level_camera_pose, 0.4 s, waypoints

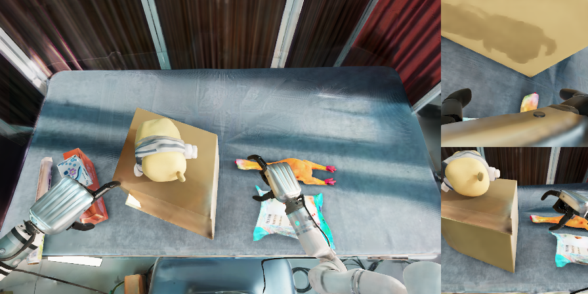R 79 740 289, -72 64 26, -13 -50 86, 105, tips -1 68 139, -7 160 142, -16 79 91, -33 80 78, -49 79 65. L -295 614 178, 38 90 23, 52 -41 75, 104, tips -9 66 144, -5 158 149, 11 78 90, 26 80 78, 42 87 67. Camera 856, -2 88 47, 100 2 0
R520685322428564526487450586105t500500500i500500500m500500500r500500500l500500500 L426654294538590523552459575104t500500500i500500500m500500500r500500500l500500500

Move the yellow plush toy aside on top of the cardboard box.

L439632315511595530583474550104
